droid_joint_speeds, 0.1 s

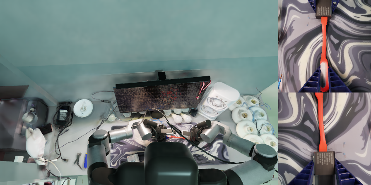R joints -42 -76 69 -109 -75 46 -130, 278 -262 19, 3 30 -95, 99 -12 0, 37. L joints -52 26 -72 -84 69 38 124, 287 -126 15, -3 -68 -73, -100 5 -1, 15. Camera 60 54 1274, 41 2 -91, 1 -100 -2

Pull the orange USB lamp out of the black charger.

[0.00, 0.00, 0.00, -0.01, 0.00, 0.00, 0.01, 1.00, 0.08, 0.26, 0.02, -0.15, 0.19, -0.04, 0.22, 1.00]
